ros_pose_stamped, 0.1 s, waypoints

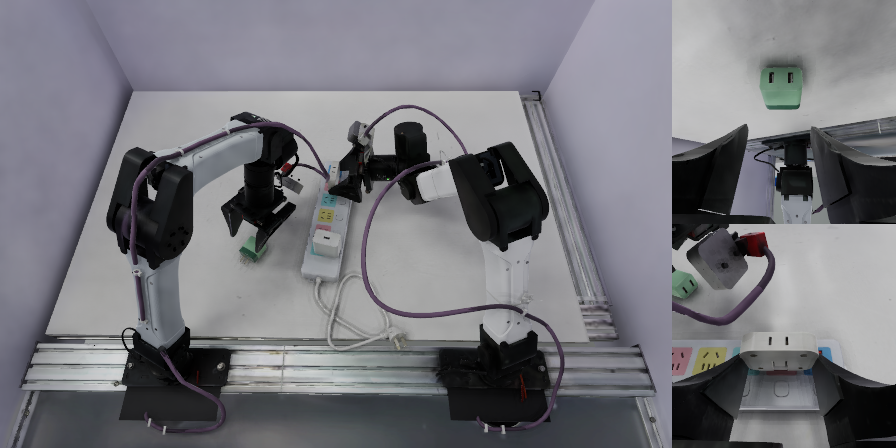R 409 -2 65, 15 97 -19, 99 -16 -1, 65. L 256 183 65, -23 15 -96, -55 -84 0, 67. Camera -148 -24 836, 49 2 -87, 1 -100 -2
right_pose: {position: {x: 0.4090, y: -0.0016, z: 0.0653}, orientation: {x: -0.588, y: -0.500, z: -0.483, w: 0.415}}
right_gripper: {position: 0.0648}
left_pose: {position: {x: 0.2561, y: 0.1833, z: 0.0652}, orientation: {x: -0.949, y: 0.284, z: 0.132, w: 0.041}}
left_gripper: {position: 0.0669}

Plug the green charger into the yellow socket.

right_pose: {position: {x: 0.4099, y: -0.0019, z: 0.0673}, orientation: {x: -0.586, y: -0.501, z: -0.484, w: 0.414}}
right_gripper: {position: 0.0242}
left_pose: {position: {x: 0.2567, y: 0.1840, z: 0.0658}, orientation: {x: -0.948, y: 0.287, z: 0.130, w: 0.043}}
